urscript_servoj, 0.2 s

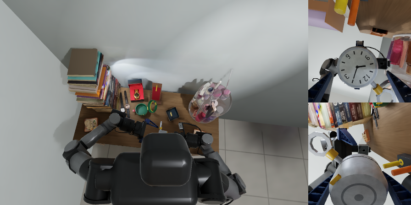R joints 13 -42 18 -105 -122 58 -100, 200 -49 160, 17 97 -15, -17 -12 -98, 86. L joints -23 47 -43 -99 121 61 -8, 214 -8 171, -27 -91 -32, 95 -20 -23, 100. Camera 70 10 1239, 32 -1 -95, 1 -100 1
servoj([0.2271, -0.7308, 0.3173, -1.8242, -2.1364, 1.0118, -1.7461]) # right
rq_move(38) # right
servoj([-0.4013, 0.8229, -0.7531, -1.7301, 2.1121, 1.0566, -0.1462]) # left
rq_move(2) # left

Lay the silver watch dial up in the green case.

rq_move(69) # right
servoj([-0.4003, 0.7855, -0.7933, -1.7491, 2.0686, 1.0036, -0.1875]) # left
rq_move(0) # left
